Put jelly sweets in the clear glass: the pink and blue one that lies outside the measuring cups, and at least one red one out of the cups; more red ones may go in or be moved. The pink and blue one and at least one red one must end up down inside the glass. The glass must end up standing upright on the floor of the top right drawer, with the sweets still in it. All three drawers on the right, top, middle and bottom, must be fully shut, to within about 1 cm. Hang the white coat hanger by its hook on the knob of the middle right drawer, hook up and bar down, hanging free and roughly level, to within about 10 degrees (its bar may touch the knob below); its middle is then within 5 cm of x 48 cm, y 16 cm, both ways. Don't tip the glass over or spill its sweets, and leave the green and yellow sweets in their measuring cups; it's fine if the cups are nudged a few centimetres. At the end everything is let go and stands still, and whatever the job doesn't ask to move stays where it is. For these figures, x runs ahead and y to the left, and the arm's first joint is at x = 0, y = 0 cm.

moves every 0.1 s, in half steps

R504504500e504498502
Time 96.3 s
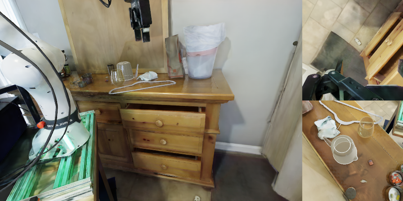C526 R489511376502600499466501594087e368444360

R516514500496498498500e515492506
R536532502494494497500e530484514
R561552503487488495500e553476522
R581576502483482496500e577466533
R597600502479476496500e600462540
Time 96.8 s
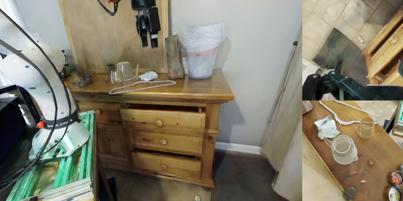C526 R496518377505600496462506592087e374442362

R607624505477470497500e621460548
R610644509477464497500e639464552
R607664517479458496500e653472552
R598682528484452498500e667482550
R583696540488448499500e677494545
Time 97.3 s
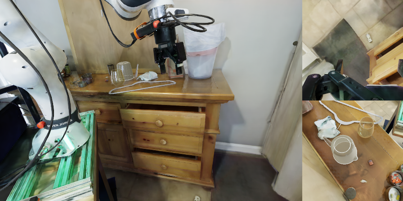C526 R513546382511598486443518580087e398437370

R565706555494444501500e684508540
R544714567500442502500e685524534
R520714582508440503500e684538526
R497708595515442504500e680552518
R475698606523444503500e671564511
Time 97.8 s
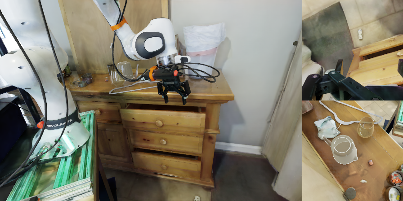C526 R517585397513599493419515556087e429441376

R455680612529448503500e660572503
R440658616532452502500e645578496
R431634613534458502500e628582492
R429608609534464502500e611580488
R433584599534472502500e593574487
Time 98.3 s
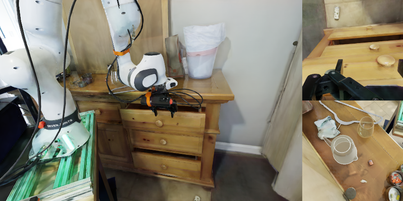C526 R504612418510598515406504534087e452453377

R442560584532478500500e577566485
R456540566526484499500e557552485
R471524544520488498500e537536487
R487510526512492499500e521520489
R497500512508494497500
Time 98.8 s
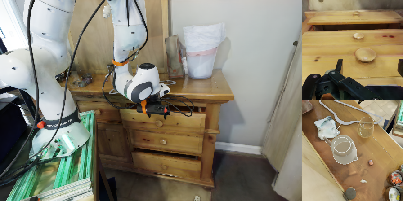C526 R496620428507596528404499527087e462462376

R505494505504496498500
R506492503503496496500
R506494503
R506494503
R504496500
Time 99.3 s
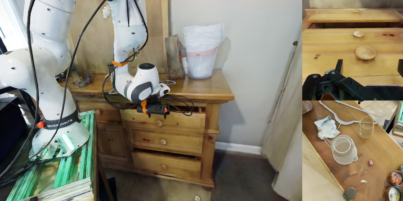C526 R496619428508595529404500526087e462462375

R502498500
hold
hold
hold
hold
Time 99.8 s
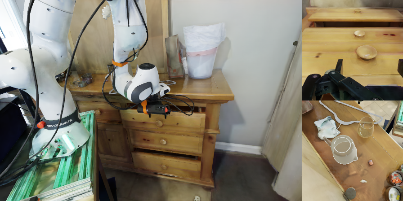C526 R496619428508595530403500525087e463463375

R499528508500500502479
R500556518500500502479
R505578526500500500482
R512594529498502500492
R515586526
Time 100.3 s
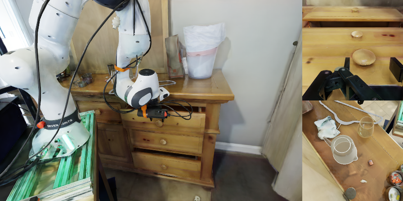C526 R495627431507595531403499525066e467469379

R519572520
R522552511
R523536505
R520524500
R518516498
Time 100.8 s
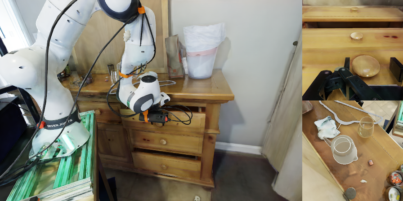C526 R495634434506595531403498525066e472476383

R516510498496502497460
R514508498496502497460
R514508498496502497460
R510508499498500498460
R502506502498500500460
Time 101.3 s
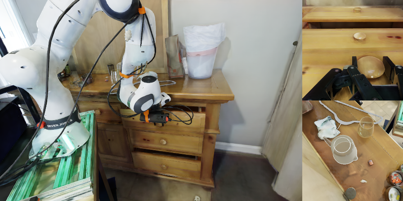C526 R497634433508595531403500526045e472476385

R500506500498500500460
R500506500498500500460
R500506500
R500506500
R500506498
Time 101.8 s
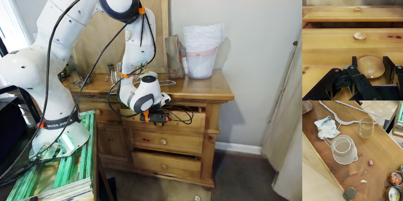C526 R497634434508595530403500526045e471476385

R500506498
R496506480
R492506465
R484506435
R476506406
R474506400
R470506383
R467506375
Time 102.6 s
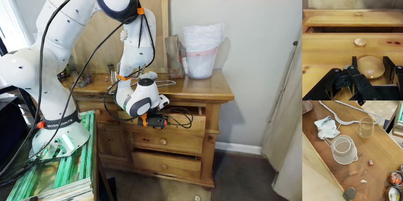C526 R495634425510594532403501526046e472477381

R470506385
R467506379497500504490
R467506377495500505490
R471506391495500505490
R471506395495500505490e494494418
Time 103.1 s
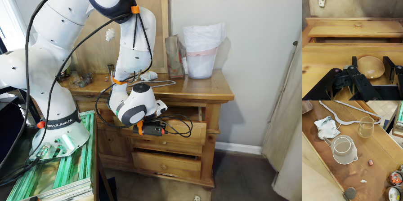C526 R491634410510594532403501526046e473476371

R472506399495500505490e492494416
R477506412497500504490
R479506428
R486506447
R490506465
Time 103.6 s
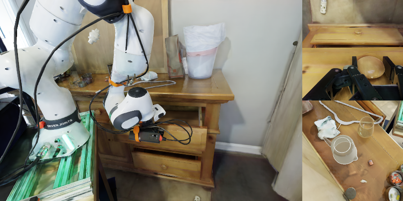C526 R489634400510595531403502526046e472476362

R493506475497500504521
R493506477497500504521
R493506477497500504521
R494504483498500504514
R495500491500500504506
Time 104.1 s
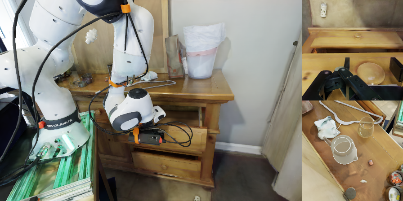C526 R488636397509595529403501526067e472476361

R496498498
R499496506
R499494512
R499494512
R499496508
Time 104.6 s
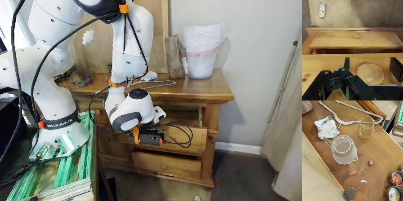C526 R488635397508595530403500526067e472476359

R500496502
hold
R499476488
R495454478
R495428474
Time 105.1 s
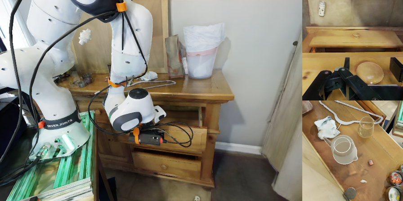C526 R488634397507595531403500525067e470474357

R491408473
R487390479
R486382486
R485408490
R482438488494502501500
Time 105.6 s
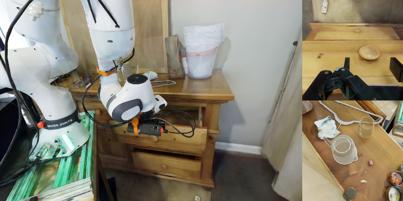C526 R489618394508595532403500525067e457461347

R481468492
R482484504
R485490508
R489492507
R493492505
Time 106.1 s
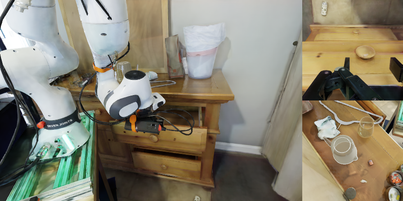C526 R487616394507595530403499525067e453458347

R496492502
R500494500
hold
hold
hold
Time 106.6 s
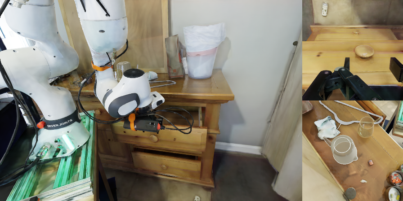C526 R487615393508595530403500525067e452457349

hold
hold
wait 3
R522464515487500492500
R544426533474500481500
R555390552463498474500
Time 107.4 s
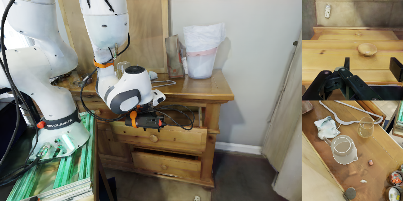C526 R488614394509596527403502525067e452455353

R556360566458496471500
R528350577462490472500
R500354579467486478500e300418565
R465370577476480485500
R440390574481474492500
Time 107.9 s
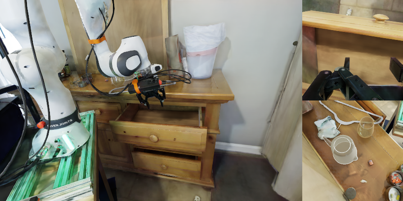C526 R494590414522597507403521513067e423439377

R423404576486470500500
R413412581486466502500
R420424572490466503500
R431434561492470503500
R440444554493472505500
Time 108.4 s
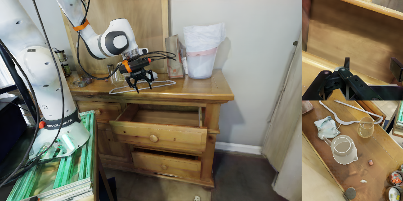C526 R480574431521598505402522495067e402436371

R458464533495478505500
R460466539495478507500
R461466547495476509500
R457460560495474509500
R468468548497478506500
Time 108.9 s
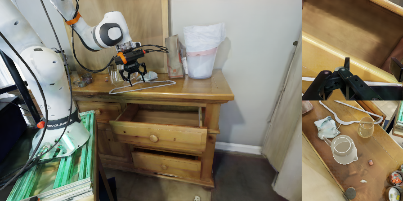C526 R472567440518598506403519483067e396436366

R468466552497476508495
R464468555497476510495
R457464564497472512500
R468472552499478510500
R467472556499476512494
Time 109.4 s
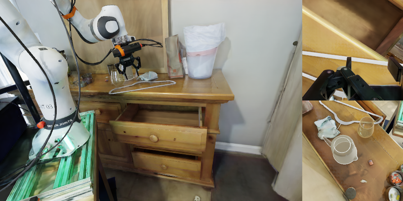C526 R464561451514599508406515471061e395436363

R465472559500474514494
R458468568500472516495
R471476556500478514500
R469478560502476516494
R468480564502474518494
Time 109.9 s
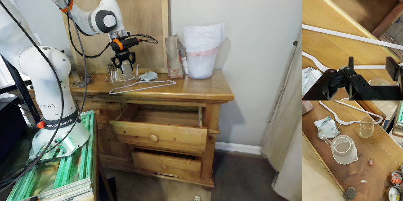C526 R455555461506599512409510459052e396436363

R463480575502470520494
R473488562502476516500
R474488566502476518494
R472488570502474518494
R465484579502472520500
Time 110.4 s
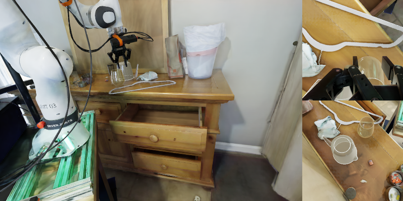C526 R448550471497599515414506449043e398436365

R476490567502476518500
R474492570502476516489
R471496574500474516489
R464494583500472518491
R476500567500478514500
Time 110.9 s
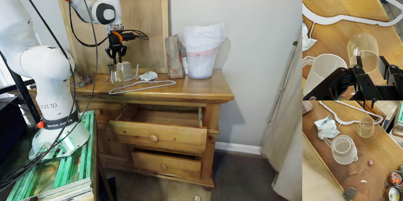C526 R438545483486598517423500437032e402436371

R474506570499478512500
R471512574499478510500
R461514579499476508500
R452522586497476506500
R448530589494476503500
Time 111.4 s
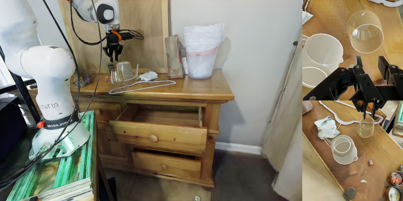C526 R429544494482597516431499428032e405436379

R450536587494476501500
R452546582492480497500
R457554580489482493500
R459562580488484487500
R476552565491490491500
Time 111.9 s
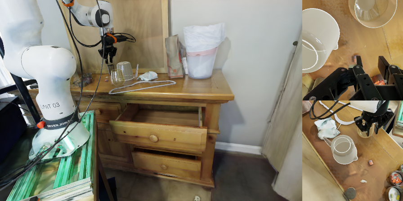C526 R417549506484598510439498420032e407438390

R476556565493492489500
R474560568492492487500
R471564572492492483500
R474560568494492487500
R476558565495494489500
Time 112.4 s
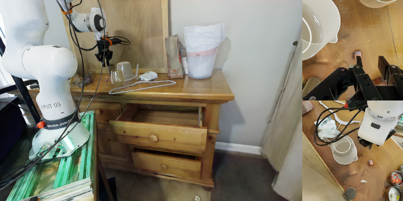C526 R409556513492600504444499417032e407442401

R483554560495494491500
R489550556497496490500
R490546552497496492500
R493542545497496492500
R497538539497496494500
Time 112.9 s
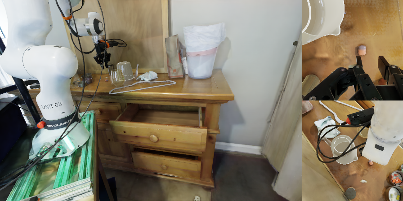C526 R404560519497600502446500416032e407445408

R500536534495496495500
R502534532496498497500
R502534530496498497500
R501534528496498497500
R505530524496498497500
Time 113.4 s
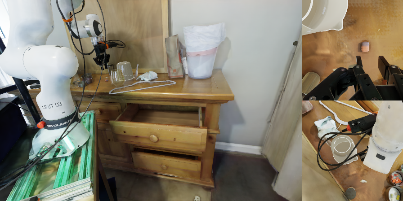C526 R402563522499600502447501415032e407447412

R506528519496498497500
R510524515
R512524513
R514522512
R513522510
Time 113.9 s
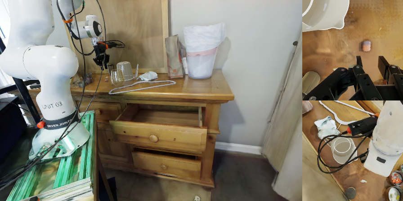C526 R401563523500600502447501415032e407448413

R511522511
R511516509
R509508505
R506500501
R502496500
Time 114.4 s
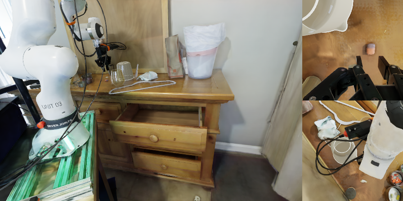C526 R403567525500600500447500415032e408450416

R498494496
R498496496
R497496494
R497496494
R499496494
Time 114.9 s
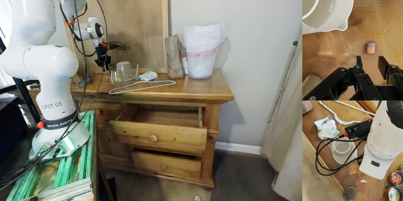C526 R403566525500600500447500415032e408450416

R501496494
R502498496
R502498496
R501498494
R499498494
R499498494
R500500496
R500502496
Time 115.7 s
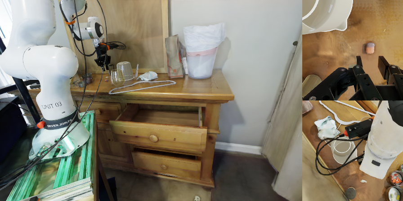C526 R403566524500600500447500415032e408449416

hold
hold
hold
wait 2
R495524493
R490550481
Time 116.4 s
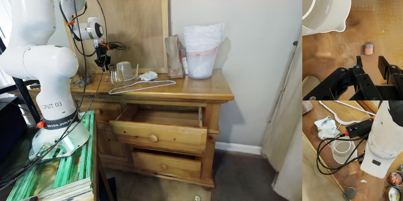C526 R403567523500600499447499415032e408449416

R490548483
R491558491
R494560503
R495554511
R496554515
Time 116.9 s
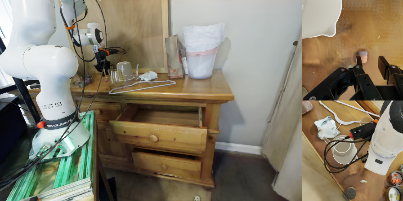C526 R402574519500600499449499414032e408450416

R498552516
R498548518
R498540518
R498536518
R498534518
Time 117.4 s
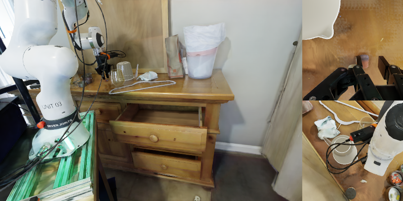C526 R401580519500600499449499414032e409452419

R500534516
R500530516
R500530516
R500530516
R500526516
